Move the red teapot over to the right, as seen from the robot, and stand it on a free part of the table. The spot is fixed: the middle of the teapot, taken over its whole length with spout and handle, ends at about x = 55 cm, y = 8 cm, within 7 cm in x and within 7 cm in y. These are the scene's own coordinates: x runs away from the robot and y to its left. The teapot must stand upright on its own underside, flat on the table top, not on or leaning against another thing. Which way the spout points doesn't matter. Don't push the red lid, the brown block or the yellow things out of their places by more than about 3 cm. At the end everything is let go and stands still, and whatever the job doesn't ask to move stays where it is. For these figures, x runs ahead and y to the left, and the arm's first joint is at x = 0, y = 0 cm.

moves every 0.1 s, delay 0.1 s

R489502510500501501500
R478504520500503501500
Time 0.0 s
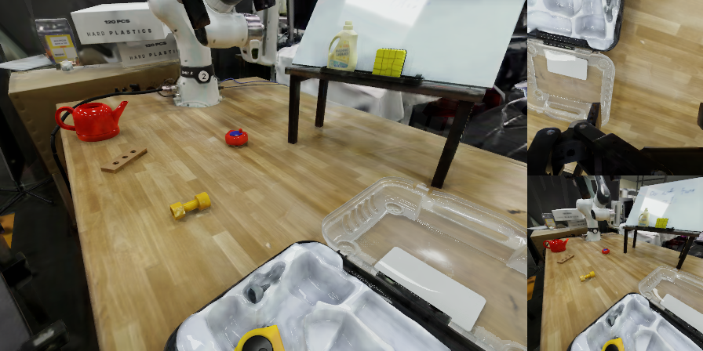C530 R491506331528596504426519564084e385398263

R474505522500503502500
R467506527500504502500
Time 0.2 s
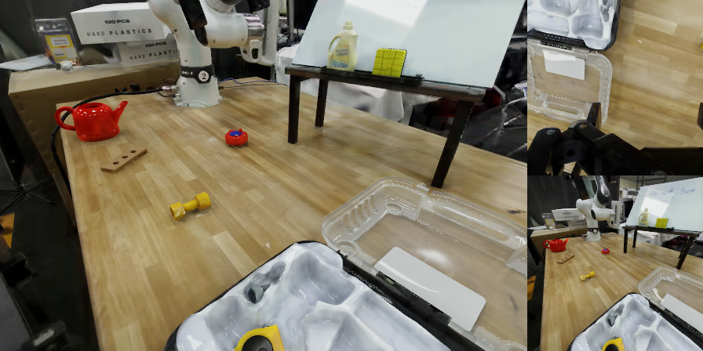C530 R489506333528596504426519565084e385397263

R464506528500505503500
R460506531501506504500
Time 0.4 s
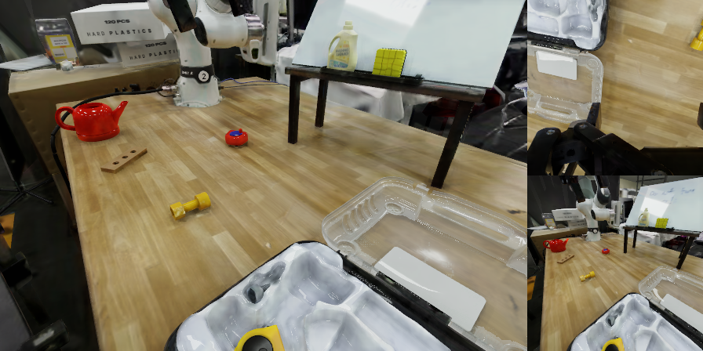C530 R485507337528596503427519565084e385397264

R467505524501505503500
R467505524500505503500
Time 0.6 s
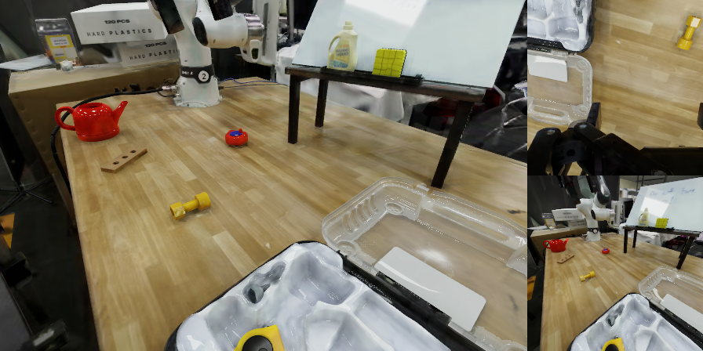C530 R479508342527596503428518567084e384397264

R466506525500506504500
R462506529500506504500
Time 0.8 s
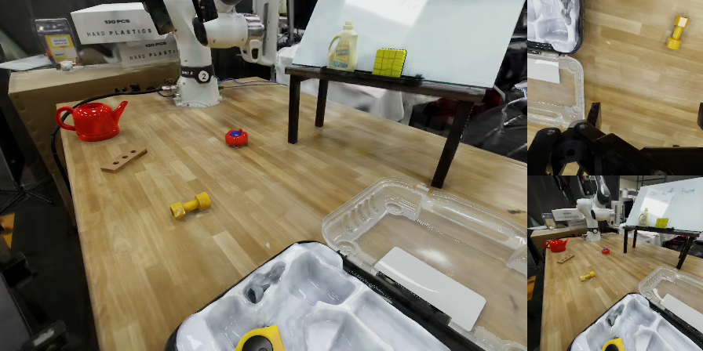C530 R475509346527596503429518568084e384397265

R468505524500505504500
R468504525500505503500
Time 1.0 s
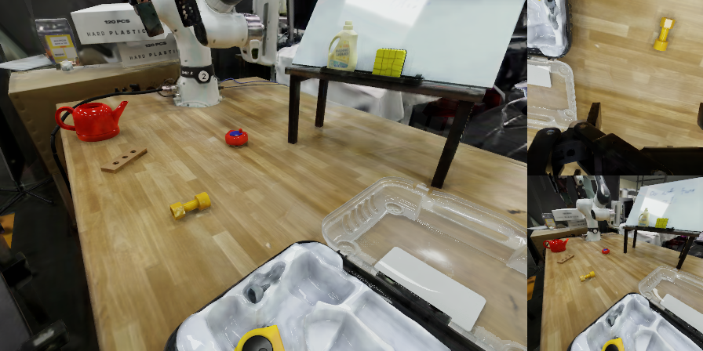C530 R470510350526597503430516570084e384397265

R467504527500506504500
R464505531500506504500
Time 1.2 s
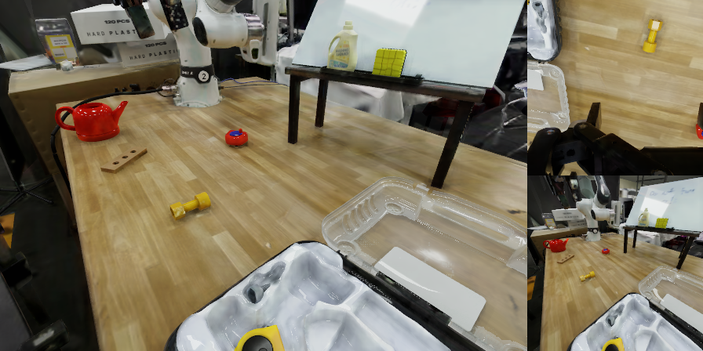C530 R466511353525597503431516571084e384397266

R470503527500505504500
R470504528499505504500
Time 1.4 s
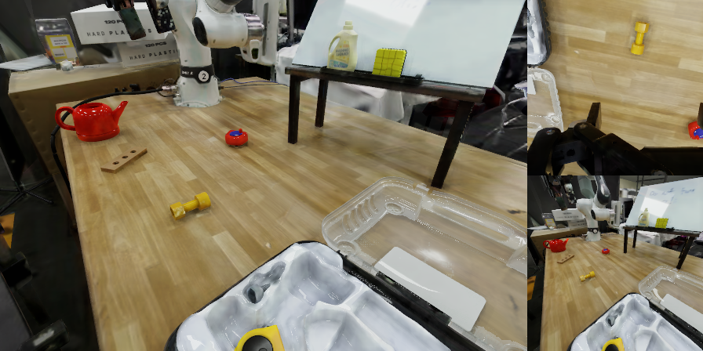C530 R462511356524597503433515572084e384397267

R468504529499506504500
R464505533499506504500
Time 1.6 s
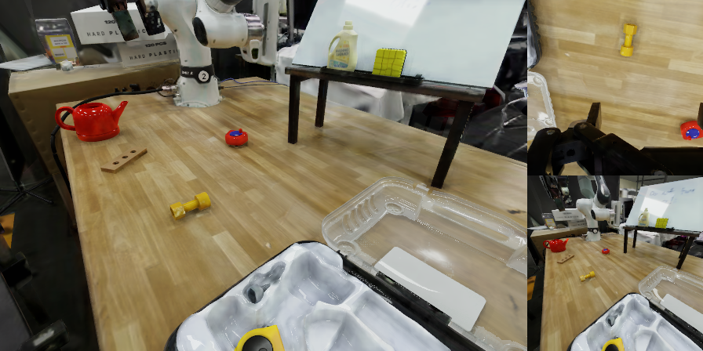C530 R457512360523597502434514574084e385397268

R470504527499505504500
R469504528499505504500
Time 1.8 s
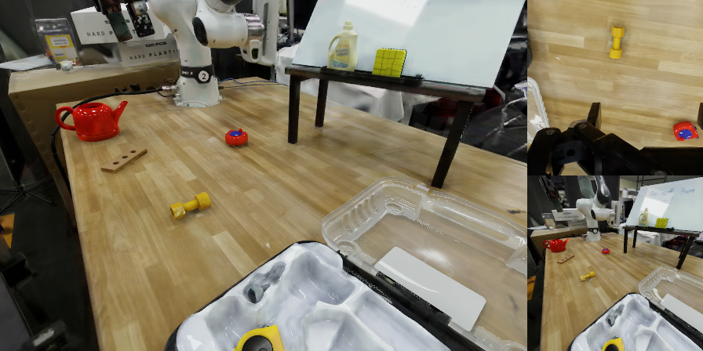C530 R452513365522598502435513575084e385397270

R468504529500506504500
R464505533500507504500
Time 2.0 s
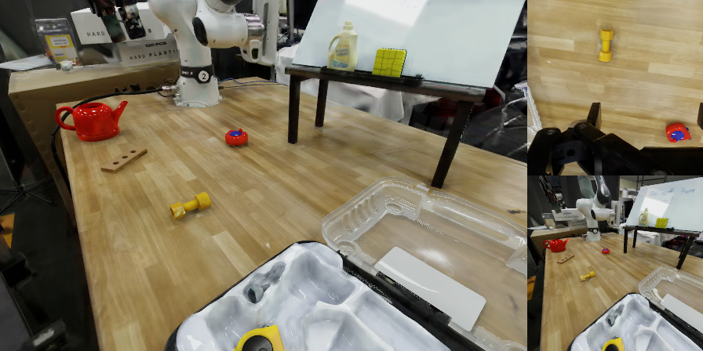C530 R448514368521598502436512576084e386397272

R469504527499506504500
R468505528499505504500
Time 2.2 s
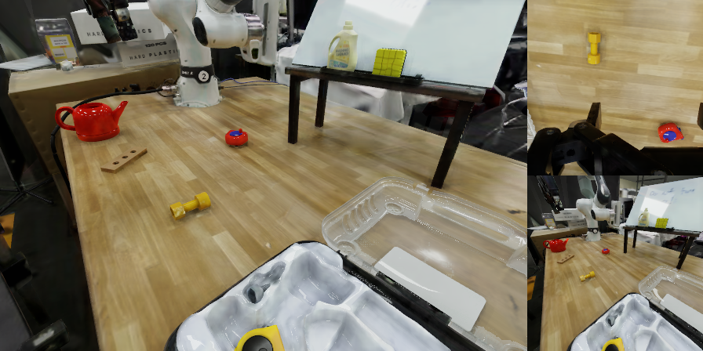C530 R443515372520598502438511578084e387397274

R467505529499506504500
R463506533499506504500
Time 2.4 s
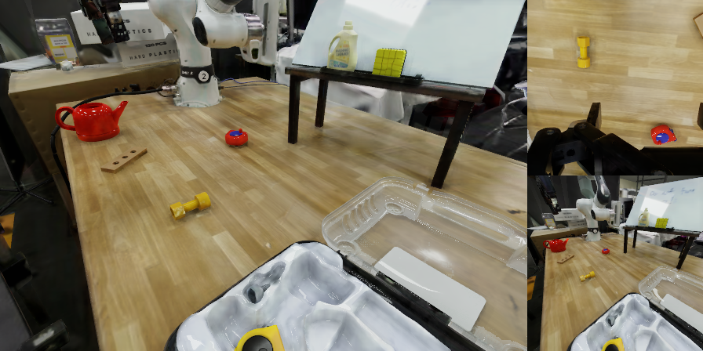C530 R439516376519598502439510579084e388397276

R469505527499505504500
R468506528499505504500
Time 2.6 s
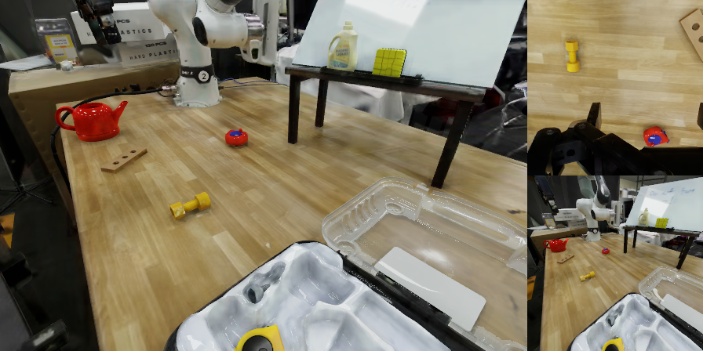C530 R434517380518598502441510580084e389397279

R467506529498506504500
R463506532498506504500
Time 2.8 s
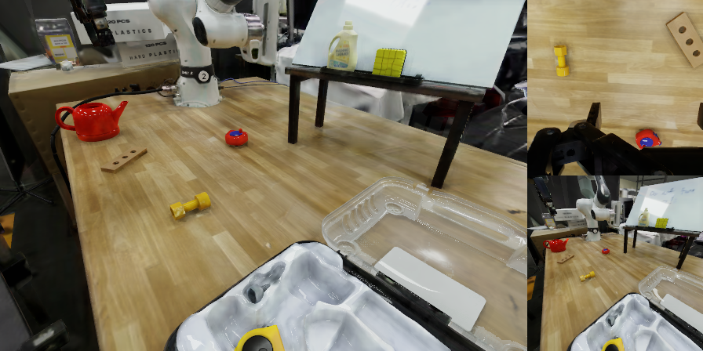C530 R430518384517598502442509581084e391397282

R469505527498505503500
R470506528498505503500
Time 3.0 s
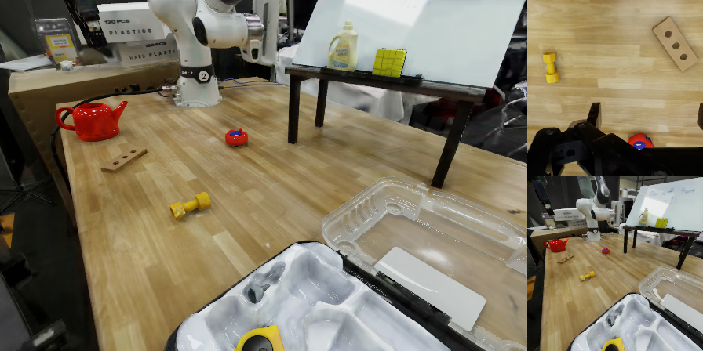C530 R425519388516599502444508583084e392398285

R470507529498506503500
R467507532499506503500
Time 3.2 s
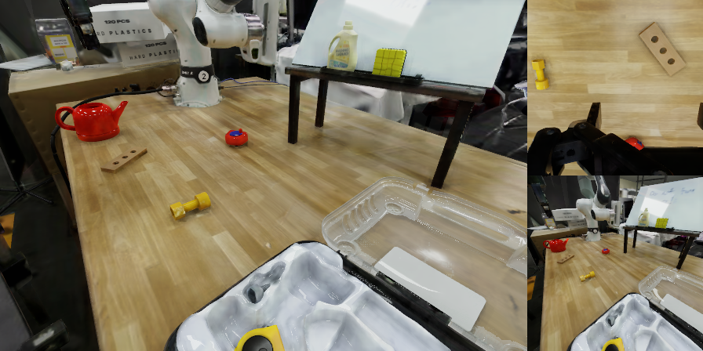C530 R421520392514599501446506584084e393398288

R473506527498505502500
R472507527498504501500
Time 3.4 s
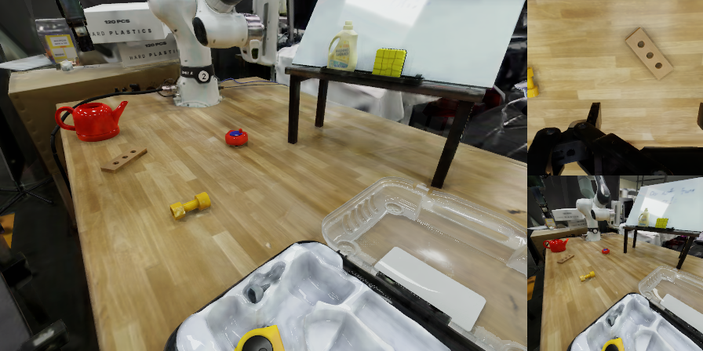C530 R416521396512599501448505585084e395399291

R471507529498505501500
R467508532498505501500
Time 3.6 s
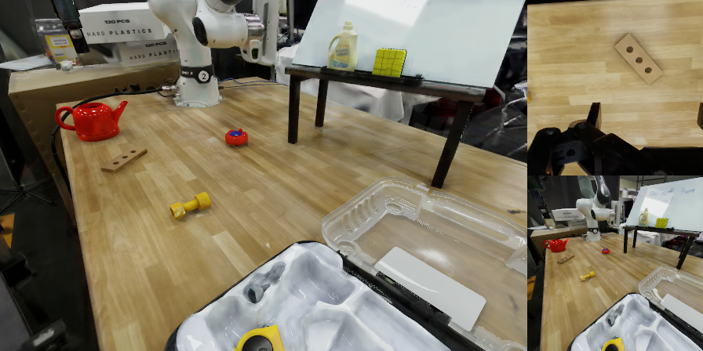C530 R412522400511599501449504586084e396400294

R474506527498504501500
R473507528498505501500
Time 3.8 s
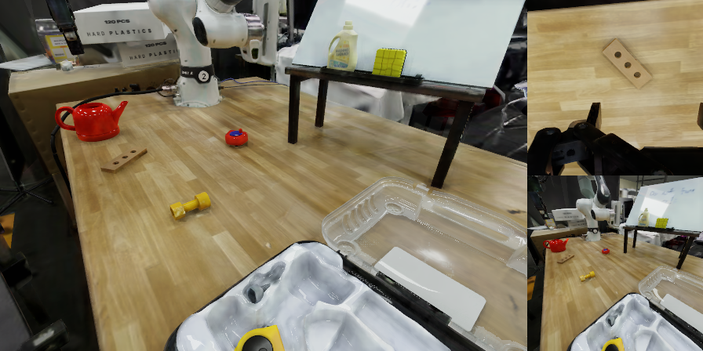C530 R407523404510600501451504587084e398401298

R472508530498505501500
R468509533498505501500
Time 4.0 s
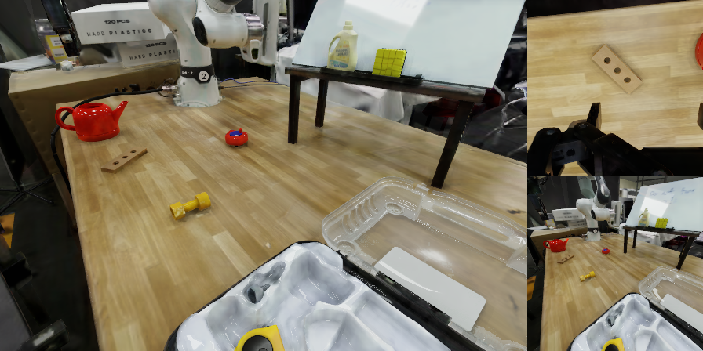C530 R403524407509600501452503588084e399403301

R473508527498504501500
R473509528498505501500
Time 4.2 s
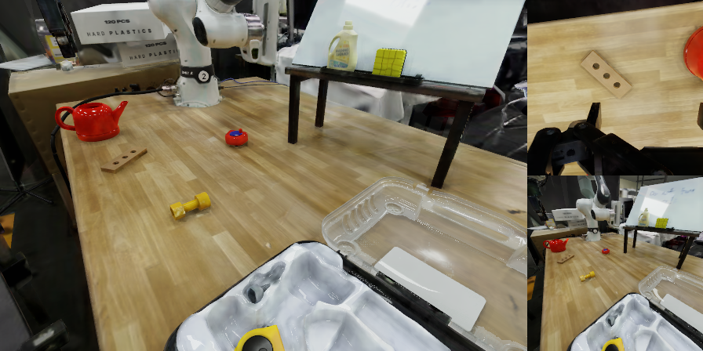C530 R398526411508600501454503589084e400404305

R472510530498505501500
R469510533499506501500
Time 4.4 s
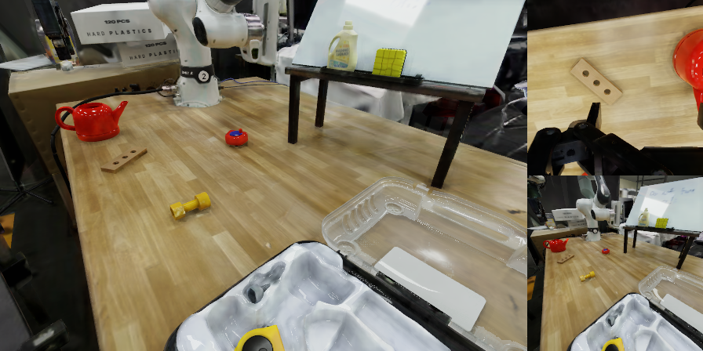C530 R394527415506600501456502590084e401406309

R474509528499505500500
R474510528498505500500
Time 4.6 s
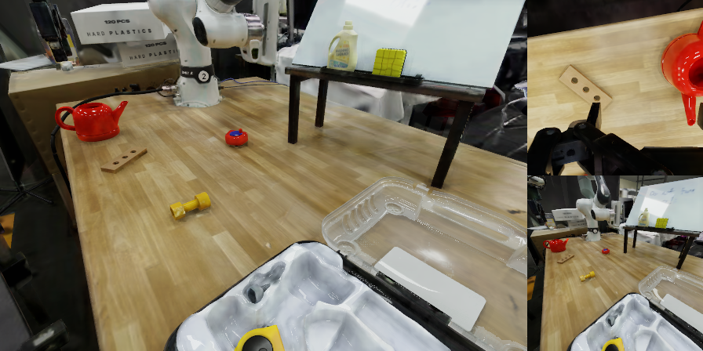C530 R390528418505600501457502590084e401408312

R473511530498505500500
R470513534499505500500
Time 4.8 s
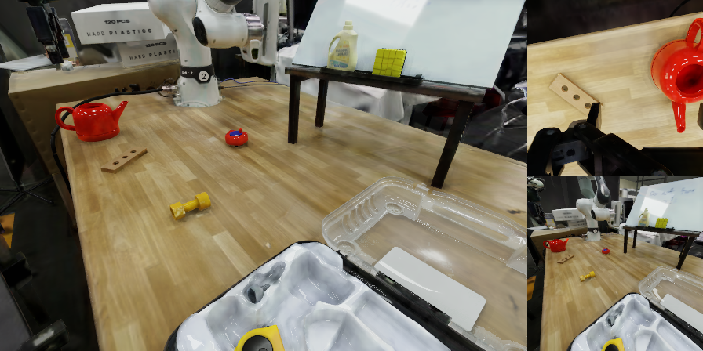C530 R386530421504600501459501591084e401410316

R477511528499504500500
R477514529498505500500
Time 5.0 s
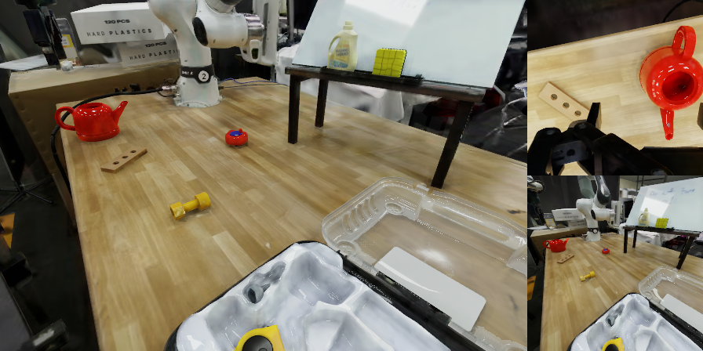C530 R380531426503600501461500592084e401414320

R476515530498505500500
R474516533499506500500
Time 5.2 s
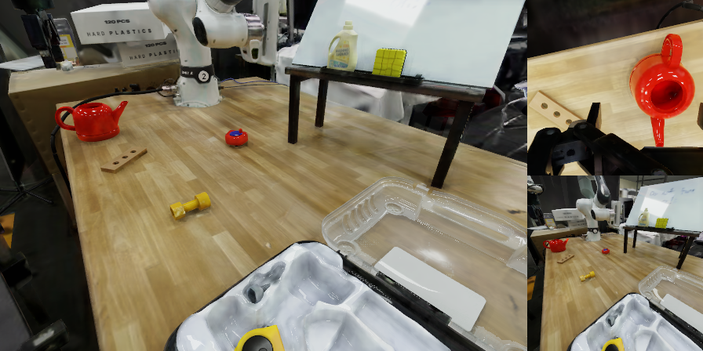C530 R376533430502600501463500593084e401416324

R478514528499505499500
R481514525499504499500
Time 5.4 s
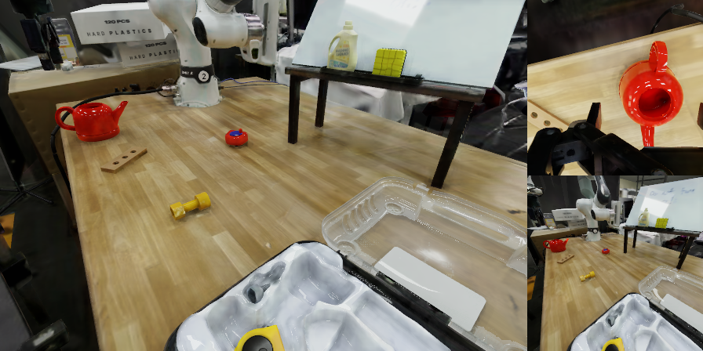C530 R371535434500600501465500594084e400420328

R485513522499504498500
R488511521499504498500
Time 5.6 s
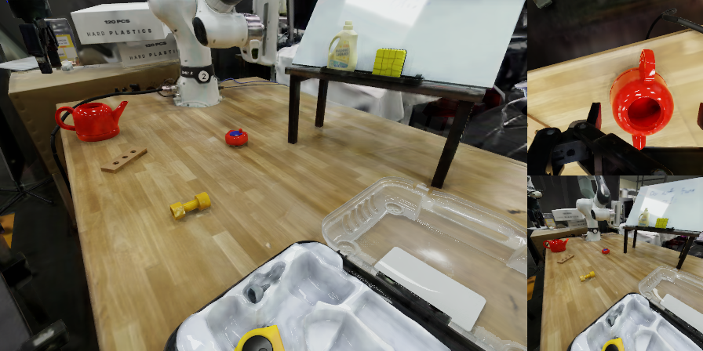C530 R368538437499600501466499594084e399423331

R490510518499503498500
R492508516499503498500
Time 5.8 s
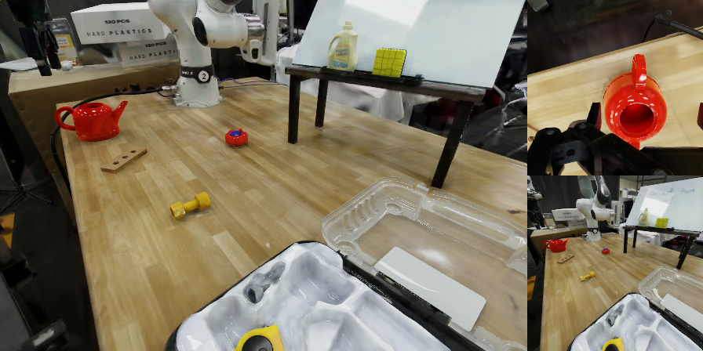C530 R365539439499600501467499595084e398425333

R494507513499503498500
R496506512499503498500
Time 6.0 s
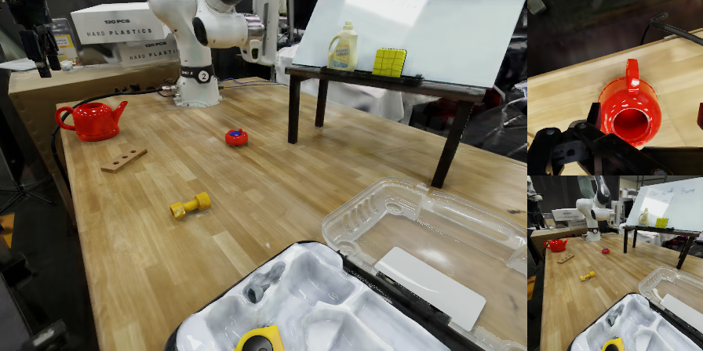C530 R364540440498600501468499595084e398427335

R497505510499502497500
R497504510499502497500
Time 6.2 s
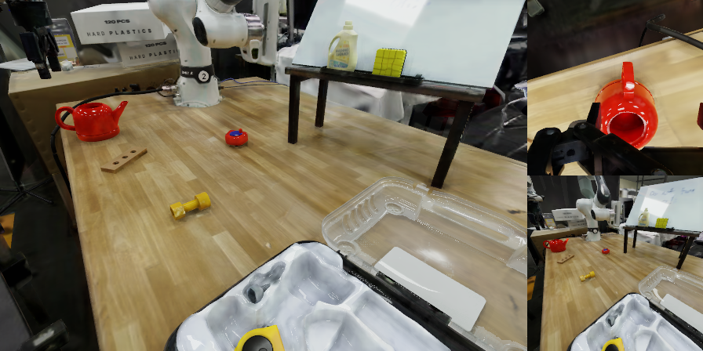C530 R362541442498600501469499595084e397429336

R497504509499502497500
R498503508499502497500
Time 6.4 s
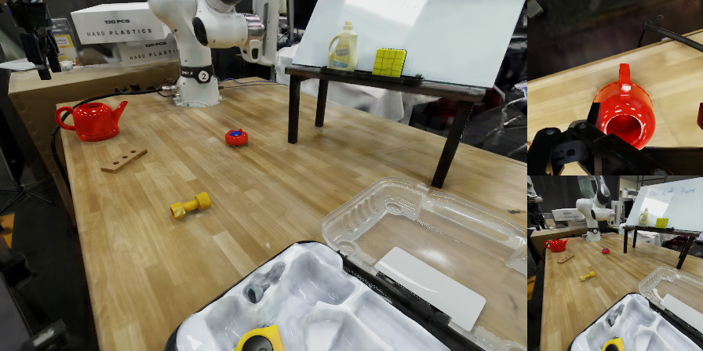C530 R361542443498600500469499595084e397430337

R500502506499502497500
R502501504499501497500
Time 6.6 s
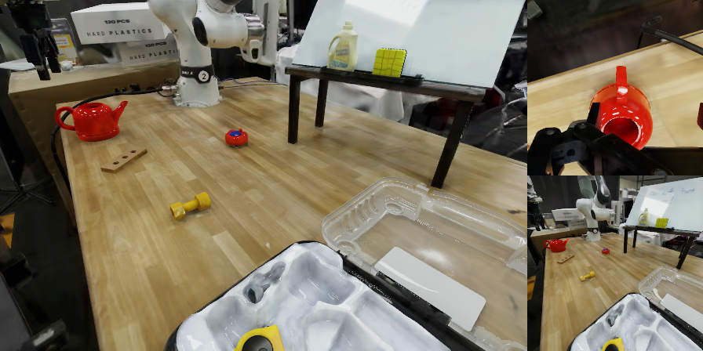C530 R361542444498600500470499595084e396431338

R503500503499501497500
R504500503499501497500
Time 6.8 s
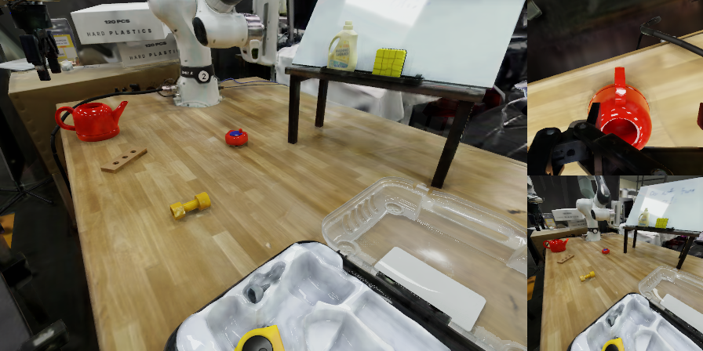C530 R360543444497600500470499595084e396431338

R504500502499501497500
R502500502
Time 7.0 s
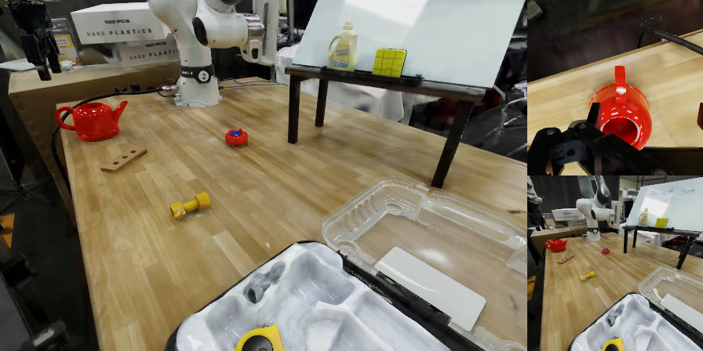C530 R361543444498600500470500595084e396431338

hold
hold
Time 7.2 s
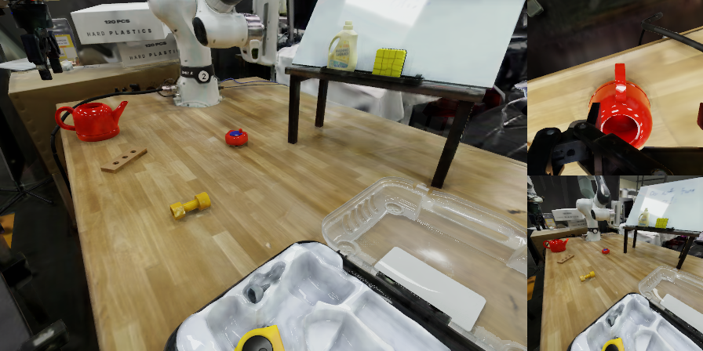C530 R361543445499600500470500596084e396432339

hold
hold
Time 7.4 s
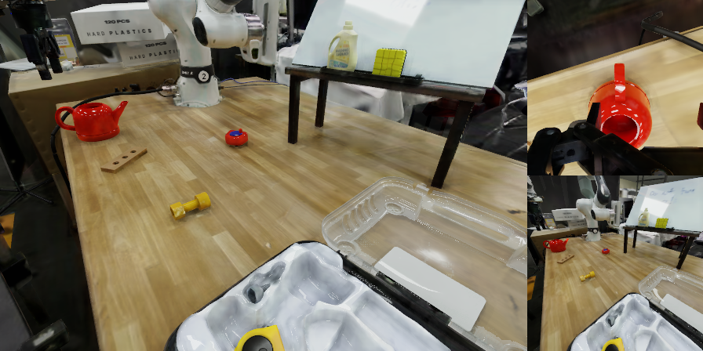C530 R361543445500600499471501596084e395432339

hold
hold
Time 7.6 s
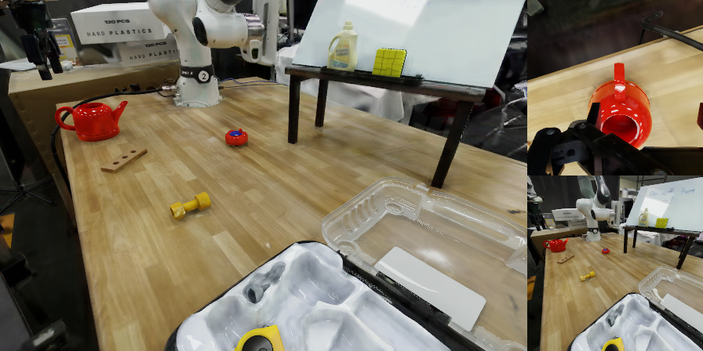C530 R361543445500600499471501596084e395432339

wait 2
R500512491
R500525483
R501528481
R500536484
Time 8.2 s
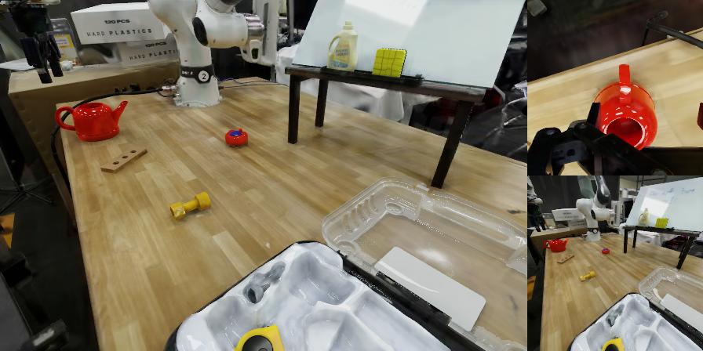C530 R361546443501600498471502596084e395433339

R500537488
R499536492503499501500
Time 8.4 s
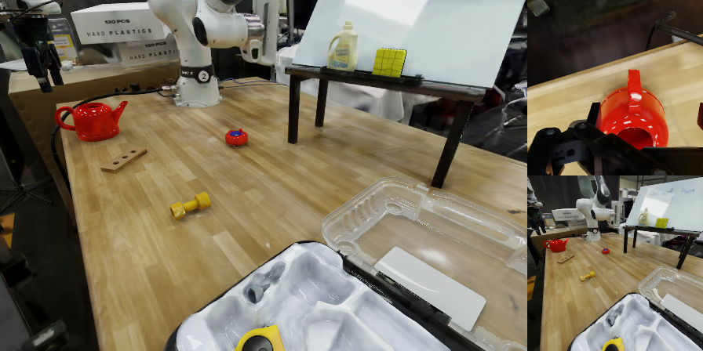C530 R362551440501600497471503596084e395433340

R498532494503499501500
R498527496503499501477
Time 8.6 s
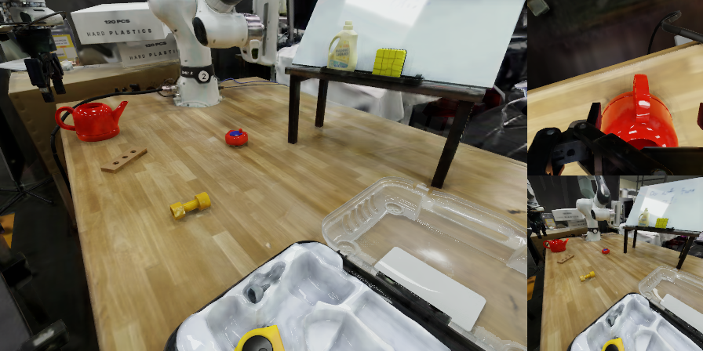C530 R362557439501600497470503595084e396435341

R497521498503500501477
R497516499503500501479
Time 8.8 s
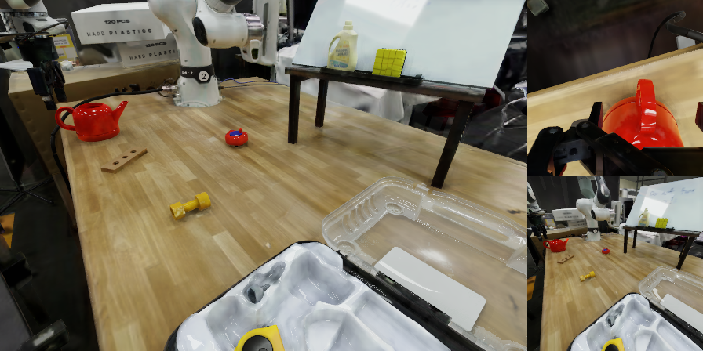C530 R362561438501600497470503595077e395437342

R497513500503500501489
R498511501503500501500
